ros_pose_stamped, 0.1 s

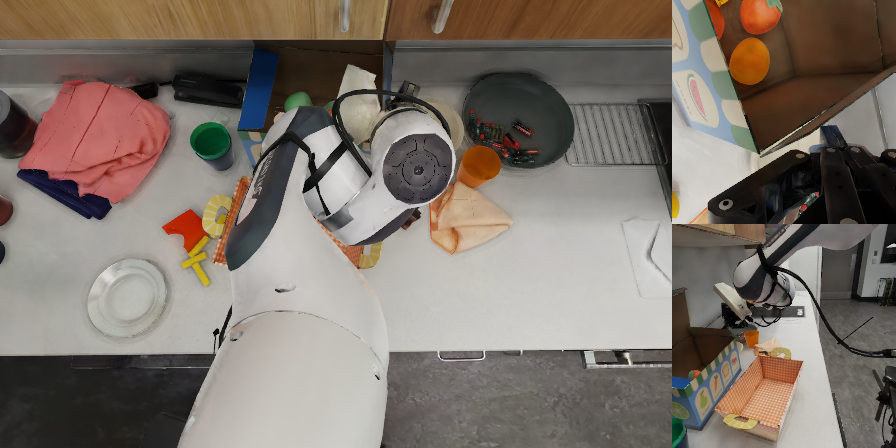R 823 12 200, 66 13 -74, 75 -12 65, 1. Camera 416 -4 795, 29 9 -95, 30 -96 1
pose: {position: {x: 0.8227, y: 0.0118, z: 0.2004}, orientation: {x: 0.682, y: 0.637, z: 0.305, w: 0.189}}
gripper: {position: 0.0008}

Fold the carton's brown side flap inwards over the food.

pose: {position: {x: 0.8169, y: 0.0402, z: 0.1983}, orientation: {x: 0.680, y: 0.653, z: 0.286, w: 0.173}}
gripper: {position: 0.0004}
